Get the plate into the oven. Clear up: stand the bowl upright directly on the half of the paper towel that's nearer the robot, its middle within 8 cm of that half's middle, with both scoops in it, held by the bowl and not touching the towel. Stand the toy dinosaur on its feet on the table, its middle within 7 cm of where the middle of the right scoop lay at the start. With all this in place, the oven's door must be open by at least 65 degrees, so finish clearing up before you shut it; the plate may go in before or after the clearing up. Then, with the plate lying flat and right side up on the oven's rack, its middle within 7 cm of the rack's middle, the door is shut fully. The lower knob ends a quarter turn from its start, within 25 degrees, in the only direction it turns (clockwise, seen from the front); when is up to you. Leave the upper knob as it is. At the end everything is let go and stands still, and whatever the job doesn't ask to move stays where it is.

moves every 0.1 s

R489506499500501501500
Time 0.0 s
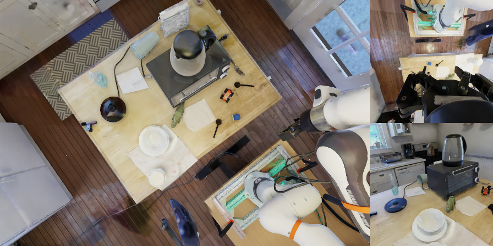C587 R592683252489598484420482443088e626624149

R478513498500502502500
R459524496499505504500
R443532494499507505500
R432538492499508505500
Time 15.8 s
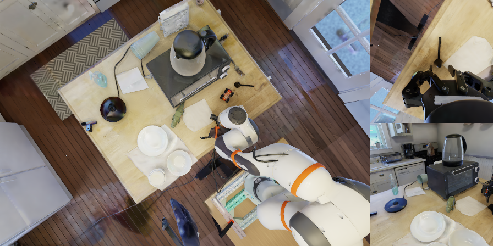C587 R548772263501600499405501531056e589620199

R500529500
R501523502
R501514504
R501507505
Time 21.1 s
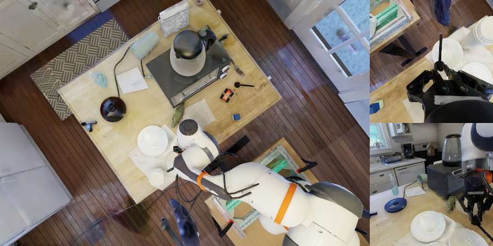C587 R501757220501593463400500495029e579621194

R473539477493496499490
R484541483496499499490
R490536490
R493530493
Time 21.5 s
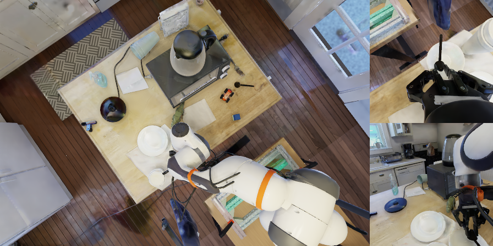C587 R497766213504591458400501493029e572625200

R494526494
R495524494
R496518496
R497513498
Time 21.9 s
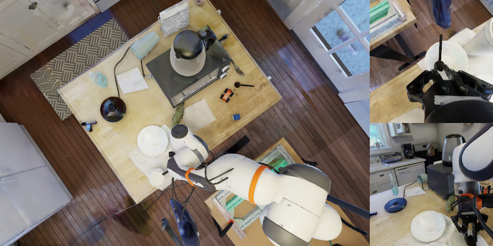C587 R496772211504590457400501493029e569628203

R498509500
R498506501
R499505501
R500504500
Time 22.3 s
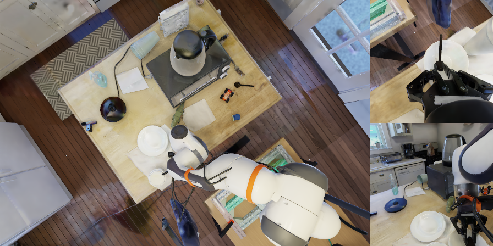C587 R496773211503591458400500493029e569628204

R501503501
R501501501
hold
hold
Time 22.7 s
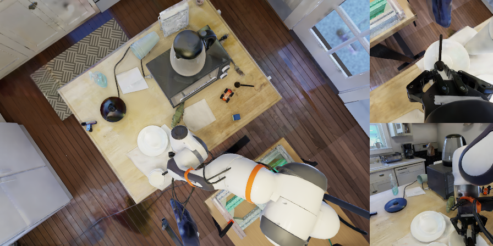C587 R496774211503591458400500493029e568628204

hold
hold
hold
R500499500500500500514
R500499500500500500513
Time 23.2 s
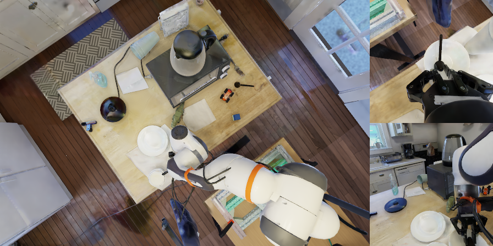C587 R496774211503591458400500493032e568628204

R500499500500500500513
R500499500500500500507
hold
hold
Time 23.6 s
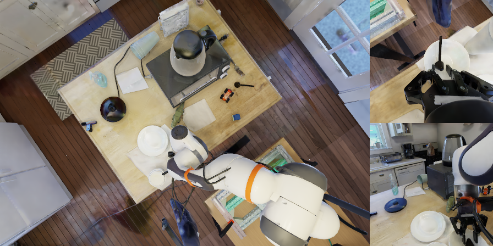C587 R496774211503591459400500493042e568628203

R500487506
R500476511
R504461523500498500500
R509449532500495500500
R523452546502488502500
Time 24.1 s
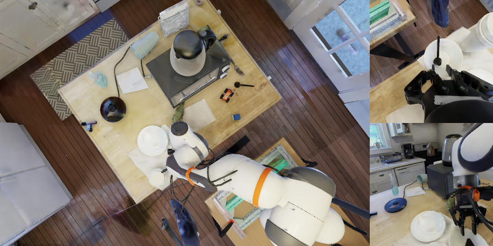C587 R495767215502591459400499494042e571626201

R538461557504481503500
R550475563505476504500
R557484564505473504500
R558489563505472504500
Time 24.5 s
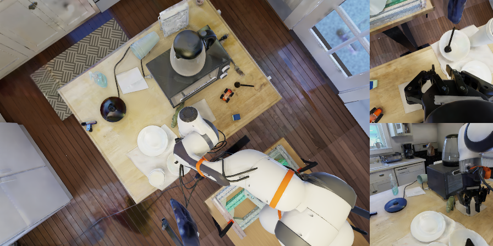C587 R505757233504593465403495476042e578623199

R559490562505471504500
R558491562505471504500
R558491562506470504500
R558492562506470504500
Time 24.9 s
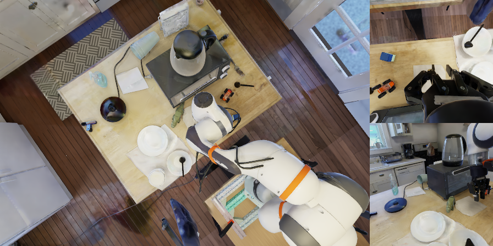C587 R524756254507596473415492449042e583622201

R557494563506470505500
R555498565506470505500
R555501567507470505500
R554505567507470505505
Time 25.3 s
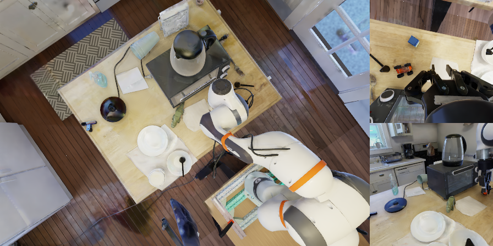C587 R538755270507598480429491430042e586622202

R553508568507470505505
R552513568507470505507
R551516569506470505500
R551519570506470504505
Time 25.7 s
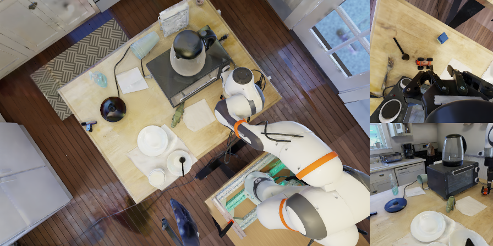C587 R555756291504599491454493412050e590623207

R551520571506470504500
R548520568506472503500
R546520565505473503500
R537517555504477503500
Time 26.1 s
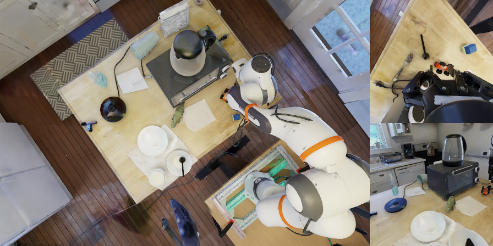C587 R570760308501600497477498403052e592627215

R530515547504480502500
R517512532502486502500
R507509520501491501500
R500507512500494501500
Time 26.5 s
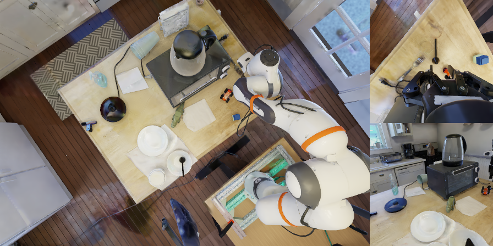C587 R576762316500600500487500401052e594630220

R498505509500495501500
R498505507500496501500
R499505506500496501500
R499505505
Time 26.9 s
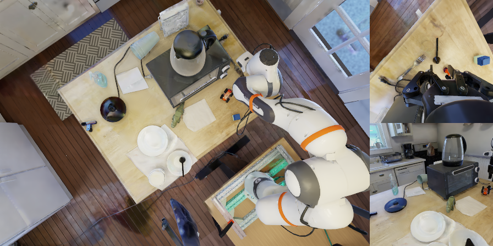C587 R576763317500600500490500400052e593630221

R500504504
R501503503
R501501502
hold
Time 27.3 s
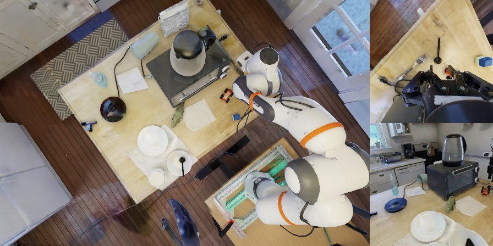C587 R576764319499600500492500400052e594631223

hold
R499498499
R499499499
R500499498
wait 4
R501509498
R501519497500501500500
R501529497
R501537497
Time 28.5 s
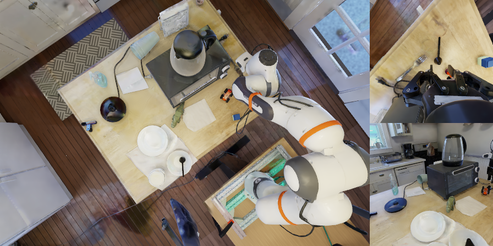C587 R576767318499600500491500400052e594633225

R501538498
R501536499
R501529500
R501522500
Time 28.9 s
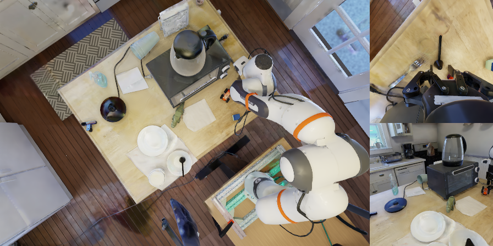C587 R575777317498600500492500400052e593636229

R501514501
R501508502
R501504502
R502502502
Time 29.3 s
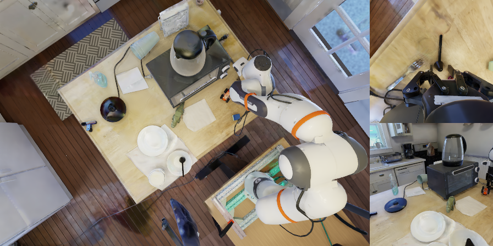C587 R575779317498600500491500400052e593637230

R502502502500502499460
R502502502500502499460
R501502502500502499460
R501502502500501499460
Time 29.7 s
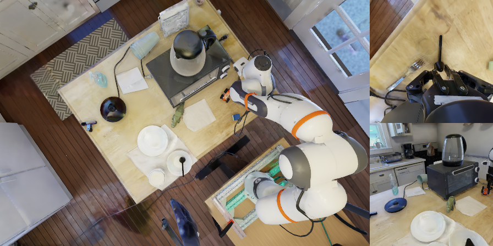C587 R576779317498600500490500400030e593637230

R500502502500501499469
R500501502500500499471
R500501501500500499471
R500501500500500499471
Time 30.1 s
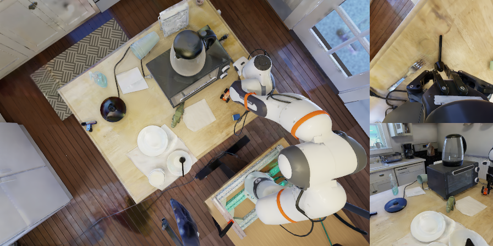C587 R576779318499600500490500401029e592638230

R500491499
R500481499
R501466499
R502451497
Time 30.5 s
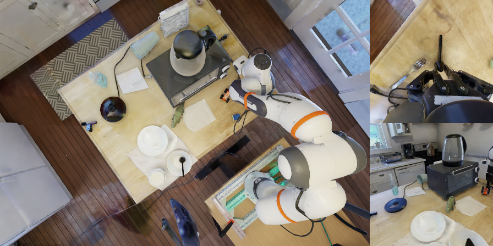C587 R575776320499600501489501401029e592637229

R503446494
R503446492
R503460490
R503475489
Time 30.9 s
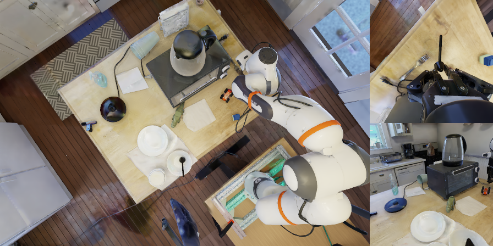C587 R575764321499600502489502401029e593632224

R503487489
R502493489
R502494489
R502494490
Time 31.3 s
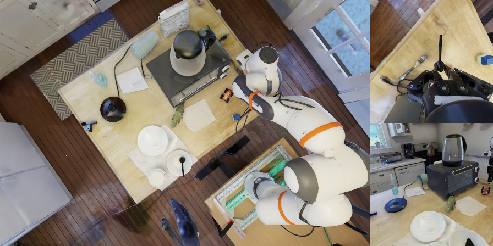C587 R575763320499600501489500401029e593632223

R502494492
R501495494
R501497497
hold
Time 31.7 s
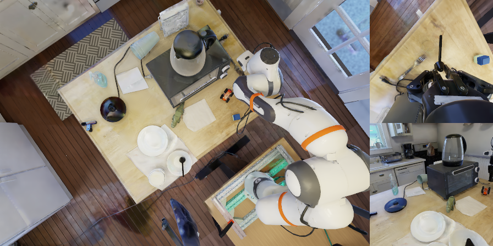C587 R576762318499600500489500401029e594630221

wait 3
R500501502
R500501502
R500501502
R500501502
R500501502
R500501502
R493500493499503499490
R486498484498507498490
R474496468497514497490
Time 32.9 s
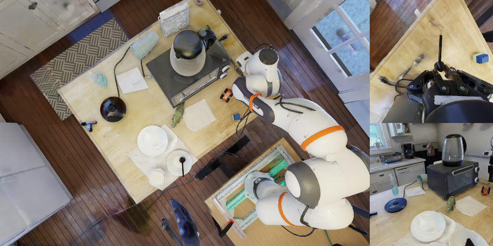C587 R575762317500600499488499401029e593630221

R465492454496519495490
R457488441495524494490
R454484433494527493490
R454482429494529492490
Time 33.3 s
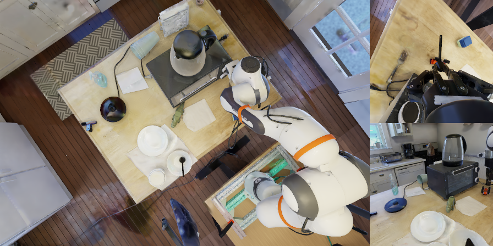C587 R562761303503600493468494405029e589627216

R455482428494530492490
R455483428494530492490
R454484428494530493490
R451486429494530494490
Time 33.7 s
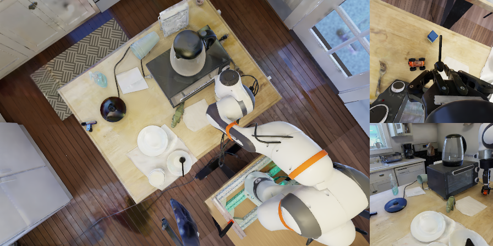C587 R545757281509598484440493421029e586624207

R449488429494530494490
R448490430494529494490
R448492430493528495490
R447494431493527495490
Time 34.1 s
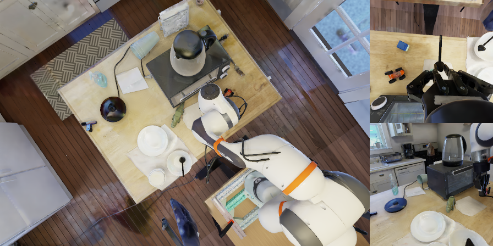C587 R528755261510596475420493440029e583622201

R447496432494527495490
R446498433494526495490
R445499433494525495490
R445501433494524495490
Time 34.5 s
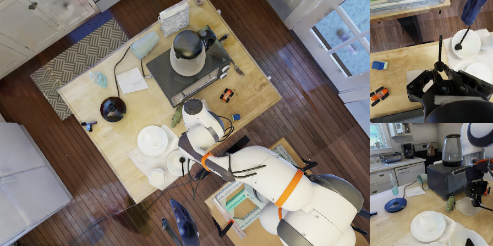C587 R512754241508595469408495461029e579622198

R444502434493524494490
R444505436493524494490
R442507439493524495490
R449516448495521496490
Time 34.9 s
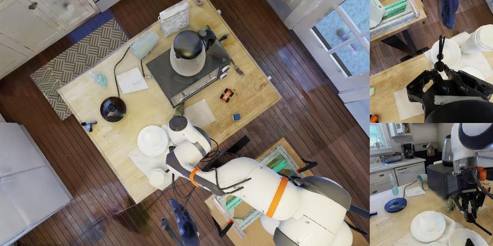C587 R497755221506592462402499481029e575623196

R456524456496517497490
R471532467497512498490
R481537476497508499490
R488534484498506500490
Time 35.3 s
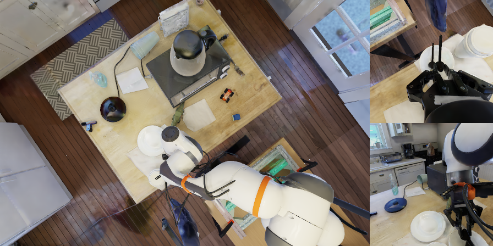C587 R490762211505591460401501489028e569626198

R492530488498505500490
R494525489499505501490
R494522488499504501490
R494515490500504501490
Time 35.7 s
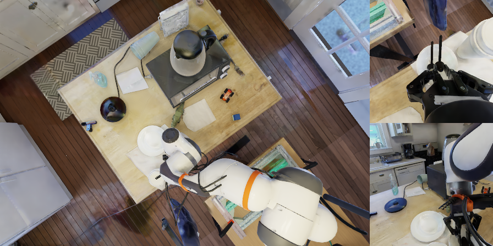C587 R489769209505591459400501490028e566628200

R495510492500504501490
R495505495500504501490
R495503496499504501490
R495502496499504501490
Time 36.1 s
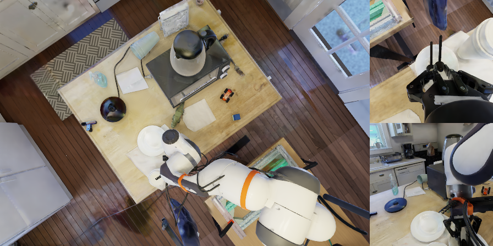C587 R489771208505591459400501490028e565629201

R495502496499504501490
R497502497
R498502498
R499502499
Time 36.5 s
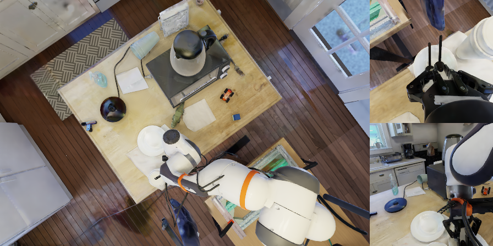C587 R488771207503591458400500493028e565629201

hold
hold
hold
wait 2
R500499500500499500514
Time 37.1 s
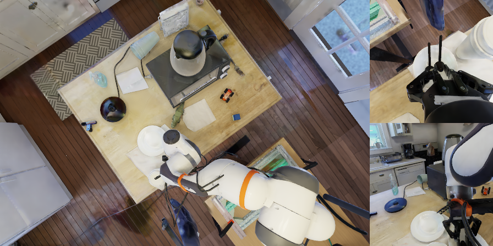C587 R488772207503591458400500494028e564629201

R500499500500499500514
R500499500500499500514
R500499501500499500507
hold
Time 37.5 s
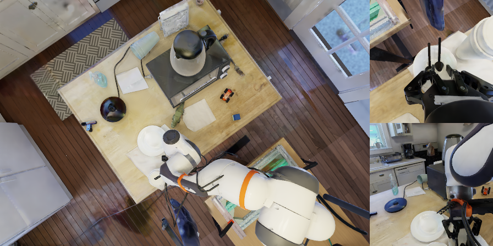C587 R488772207503591458400500494042e565629201

hold
R500487506
R500475512
R500460525503501499500
R502448536507503498500
R504450550515507496500
